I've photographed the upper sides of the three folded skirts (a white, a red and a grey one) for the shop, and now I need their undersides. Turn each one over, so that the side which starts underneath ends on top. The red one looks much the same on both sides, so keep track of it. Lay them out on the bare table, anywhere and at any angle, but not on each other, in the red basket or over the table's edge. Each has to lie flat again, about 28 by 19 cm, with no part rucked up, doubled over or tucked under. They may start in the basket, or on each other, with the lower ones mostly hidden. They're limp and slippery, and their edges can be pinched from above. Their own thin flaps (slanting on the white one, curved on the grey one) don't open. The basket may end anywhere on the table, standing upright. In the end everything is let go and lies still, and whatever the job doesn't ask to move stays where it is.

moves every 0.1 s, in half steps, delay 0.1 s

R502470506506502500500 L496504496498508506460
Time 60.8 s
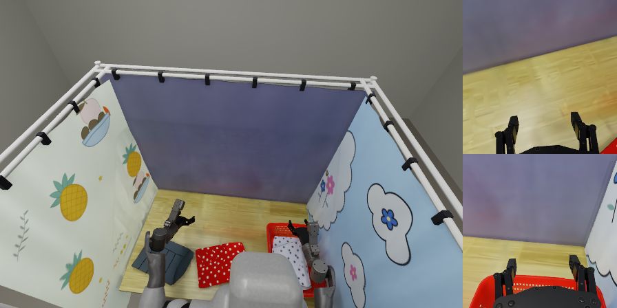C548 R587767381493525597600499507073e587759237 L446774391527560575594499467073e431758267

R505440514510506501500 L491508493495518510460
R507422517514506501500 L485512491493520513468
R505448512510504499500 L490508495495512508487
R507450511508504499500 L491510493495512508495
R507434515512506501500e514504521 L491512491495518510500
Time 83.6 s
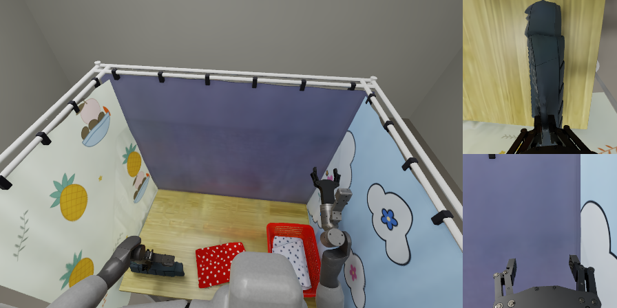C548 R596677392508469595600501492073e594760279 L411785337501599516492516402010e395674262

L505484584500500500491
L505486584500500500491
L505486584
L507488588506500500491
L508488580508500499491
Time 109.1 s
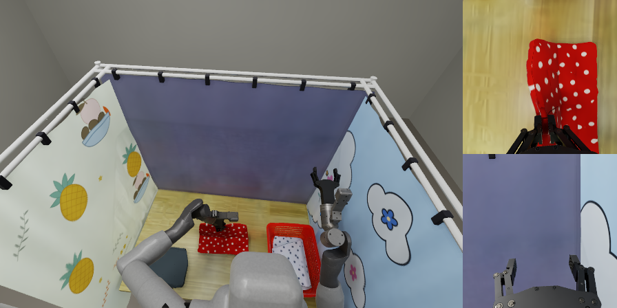C548 R596677392508469595600501492073e594760279 L495787384542589517501518402009e414723314

L517446563514512499491
L515454565512512499491
L508472550508508499491
L510474551510502499491
L511476559510500499491
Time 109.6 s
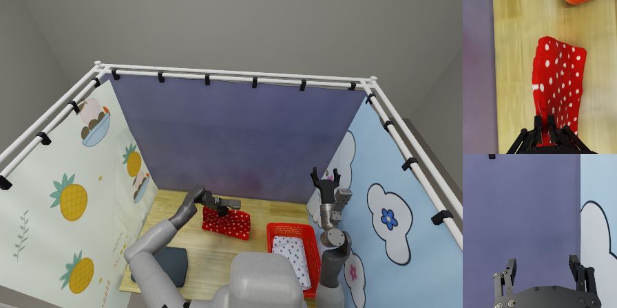C548 R596677392508469595600501492073e594760279 L498777399544587522493528404009e420719321

L512478547508500497491
L509484541510500499491
L510484545512500499491
L507488513508500499491
L500496480
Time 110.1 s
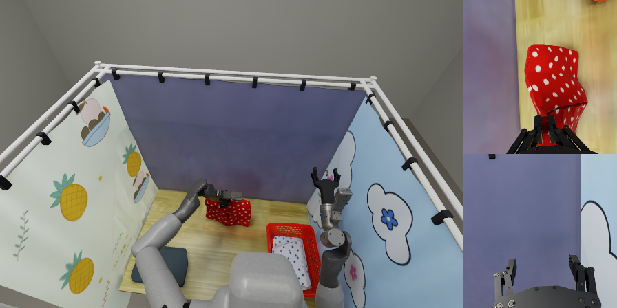C548 R596677392508469595600501492073e594760279 L501772410545585529493536407009e423718325

L496504448504500500491
L495508432
L496512424504502498491
L498510426
L496512422504502500491
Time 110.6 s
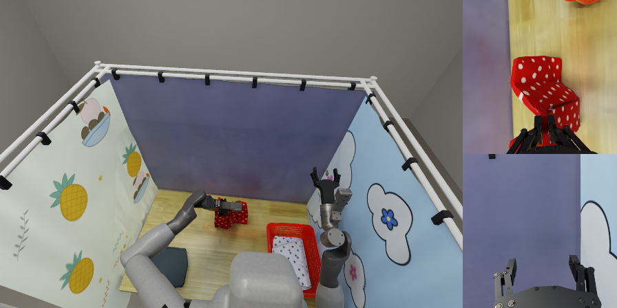C548 R596677392508469595600501492073e594760279 L500773397545583533493540409009e415720317

L496512424
L498510446502502500491
L498510448504500498491
L497512436
L496518422502502500491
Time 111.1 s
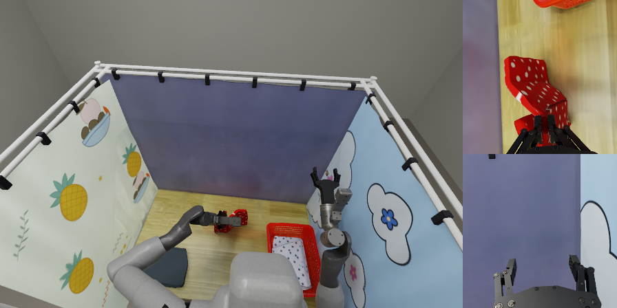C548 R596677392508469595600501492073e594760279 L498776382545581537494544410009e407720307

L498512448
L498516448504500500491
L497522440510500499491
L496528424508502499491
L498520446
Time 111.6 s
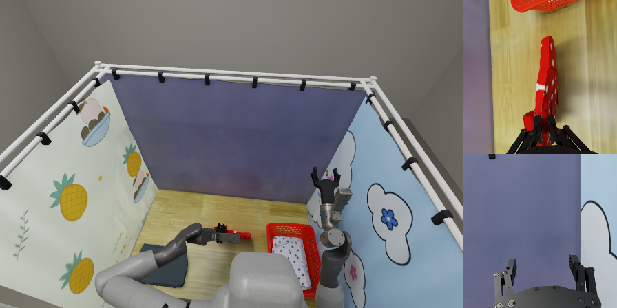C548 R596677392508469595600501492073e594760279 L497779368545579542494550413009e401718297

L498524450504500500491
L496532444510500499491
L496544426508502499491
L498530448
L498532450502502500491
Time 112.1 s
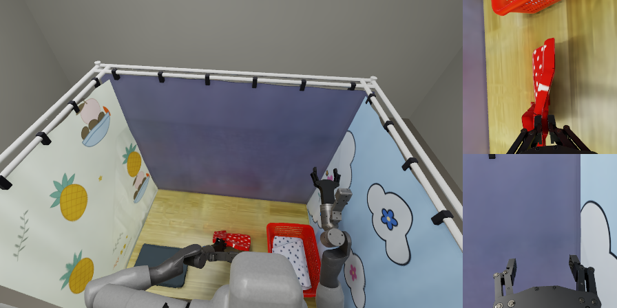C548 R596677392508469595600501492073e594760279 L496786355546575547494556417009e397715289

L498536448508500499491
L498548430506500498491
L498532452
L496534452502502500491
L498536450510500499491
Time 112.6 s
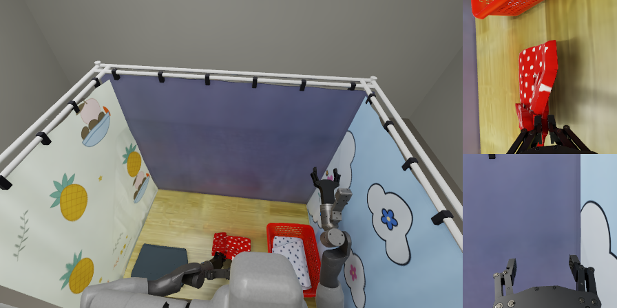C548 R596677392508469595600501492073e594760279 L496794344547571552494562421009e396715284

L497546436506500500491e502518472
L497542434508500499491e502518470
L495540432510500499491
L496534444504500500491
L496528448506500500491
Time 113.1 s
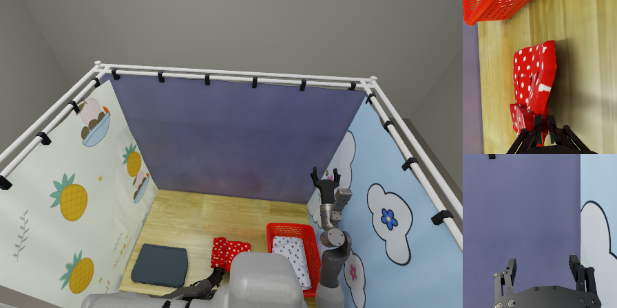C548 R596677392508469595600501492073e594760279 L495803331547565560494570429009e397719278

L498522452512500499491
L499524456506500500491
L497520466
L498518472
L498518472
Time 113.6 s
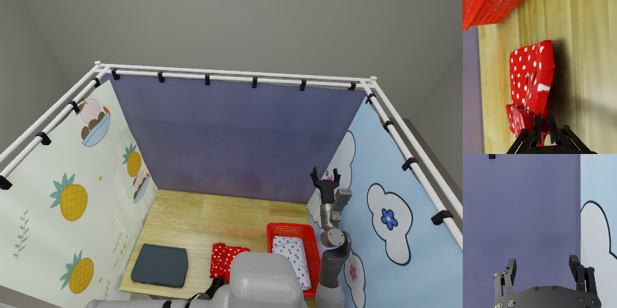C548 R596677392508469595600501492073e594760279 L494808322547561564495574433009e398722275

L500512478
L501510482
L499510486
L499510486
L501508488
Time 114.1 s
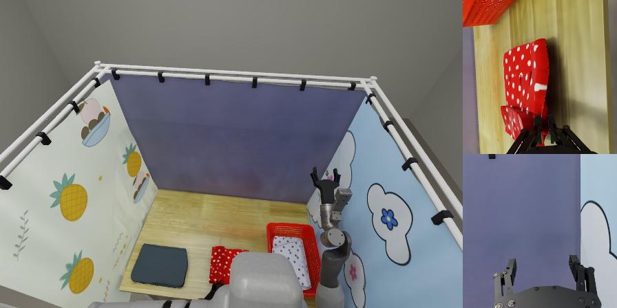C548 R596677392508469595600501492072e594760279 L494811318547561564495574433009e398724274

L501508488
L501506488
L501504492
L500502496
hold
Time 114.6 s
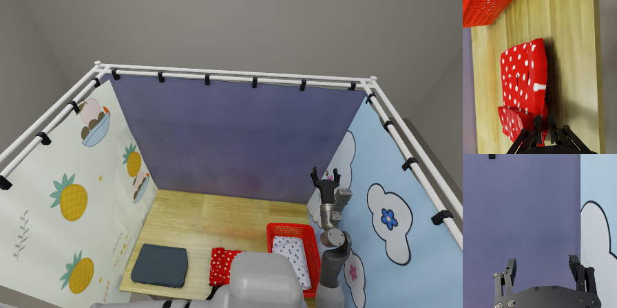C548 R596677392508469595600501492072e594760279 L494812316547561564495574433009e399725273

hold
hold
L500490494496500498519
L499482490494500498519
L501468508486492497515
L502458526480486496500
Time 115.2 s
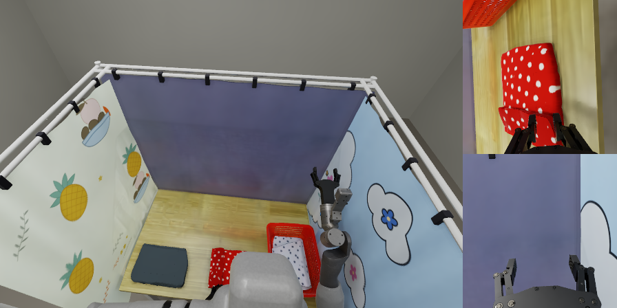C548 R596677392508469595600501492072e594760279 L493810315547563562496571430025e398723273

L507462542481478491500
L505480542479474490500
L507490542479472488500
L505490544481472487500
L507488540481472487500
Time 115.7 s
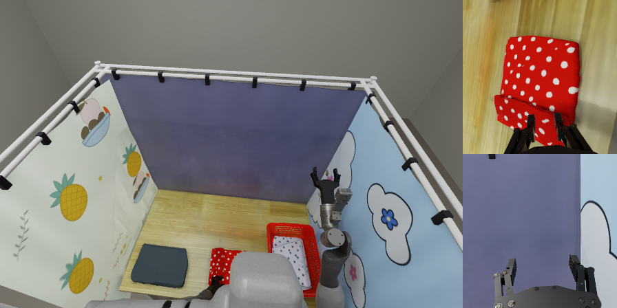C548 R596677392508469595600501492072e594760279 L493806323539573556518554418027e398723275

L505488538481472489500
L505488536481472487500
L505488534479472488500
L502488528479472490500
L502486526481472487500
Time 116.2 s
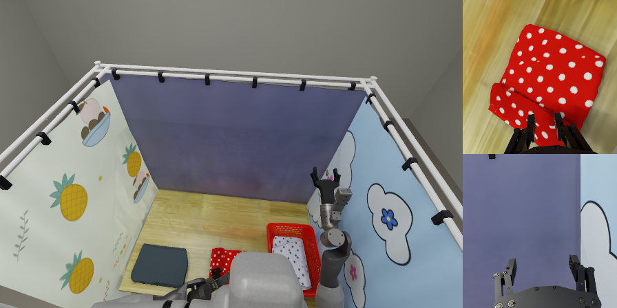C548 R596677392508469595600501492072e594760279 L494805330532581549544533417027e401728275

L500488520481472487500
L497490518479472490500
L499490516479472490500
L497488516479470490500
L495490512479470490500
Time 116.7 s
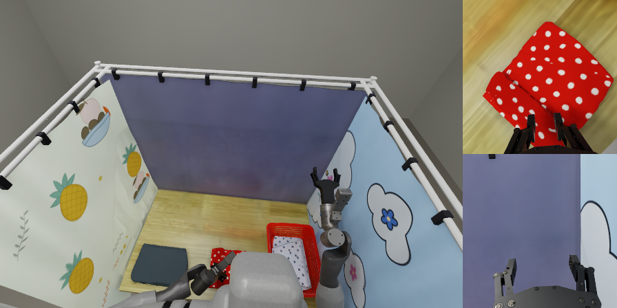C548 R596677392508469595600501492072e594760279 L493803334529587540567511427027e405736272

L495490512479470488500
L495490510477472488500e516520503
L495490510479472490500e511512515
L491488517481472491500
L495490512479470490500
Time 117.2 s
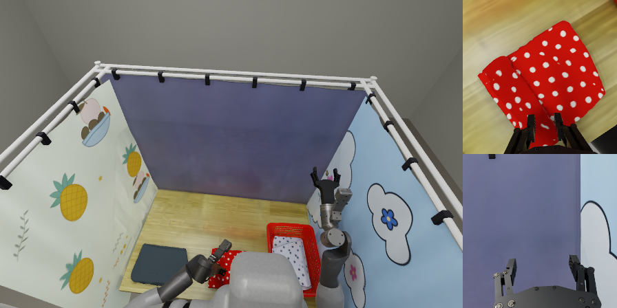C548 R596677392508469595600501492072e594760279 L492801335529591528584490447027e410742271

L495490514479470490500e498498526
L495488514479470490500e483480539
L487490515479472492500
L493490513479474490500
L491490513479472492500e482474531
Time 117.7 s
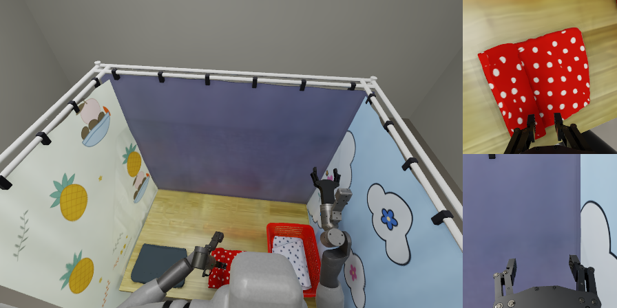C548 R596677392508469595600501492072e594760279 L492799336533593516593471475027e410742276

L491490513479470492500e477466534
L491496511490484497500
L496500506
hold
hold
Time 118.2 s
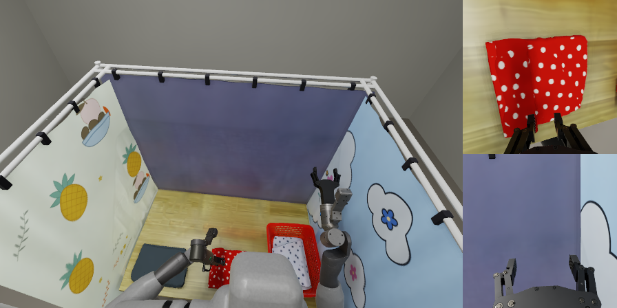C548 R596677392508469595600501492072e594760279 L491797338535593511593465493027e408739280

hold
L496528506
L495552508
L498558500498498500500
L500536498e500500502
L504528498e498498506
L500528504500498500500
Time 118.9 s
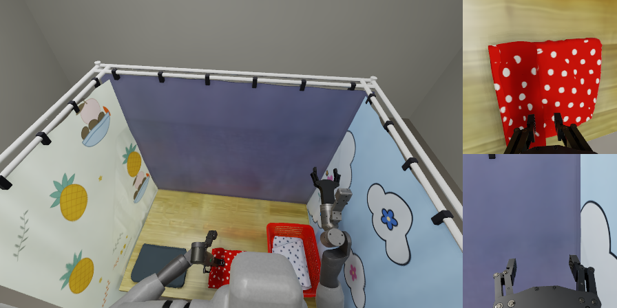C548 R596677392508469595600501492072e594760279 L490807339535593512594466494027e410741279

L504528502
L506522500
L504516498
L506514500
L506514500
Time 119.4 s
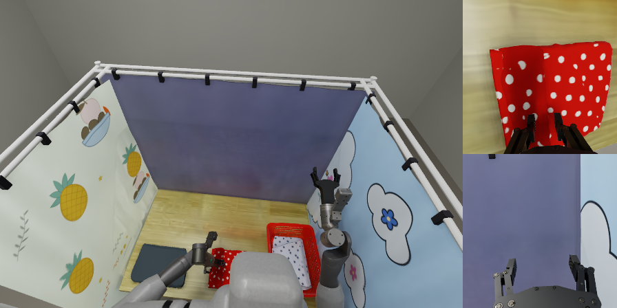C548 R596677392508469595600501492072e594760279 L490813341535593513594466495027e411742279

L508512499
L506512500
L506510500
L504506500
hold
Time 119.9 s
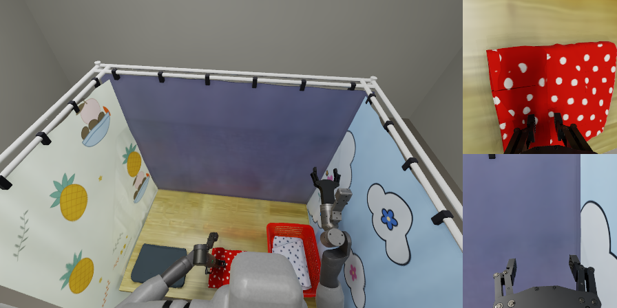C548 R596677392508469595600501492072e594760279 L492816341535593512594466495027e412744279

hold
hold
L500500498500500500473
L500500498500500500473
L500500498500500500484
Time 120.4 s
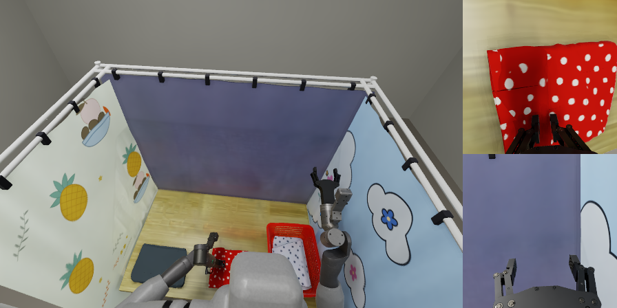C548 R596677392508469595600501492072e594760279 L492816341535593512594465495012e412744279

L500502498498500500492
L500502498500500500492
L500500500500500500492
hold
hold
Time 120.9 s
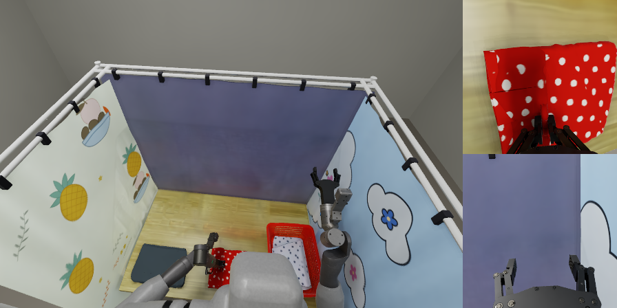C548 R596677392508469595600501492072e594760279 L492816341535593512594465495009e412744279

hold
hold
L502484502500500496492
L504468504499500492492
L498450506501500488492
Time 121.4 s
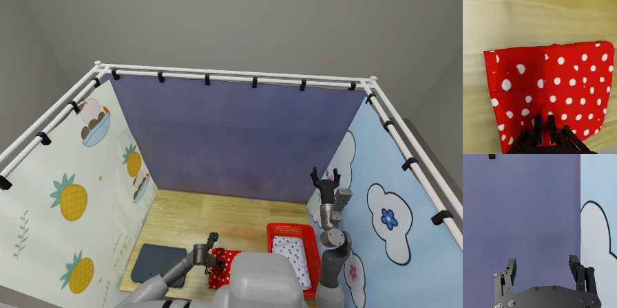C548 R596677392508469595600501492072e594760279 L492814340537592511593464495009e411743279

L494438504501500486492
L476442504501500486492
L464448505501500486492
L446462504499500486492
L438472505499500486492
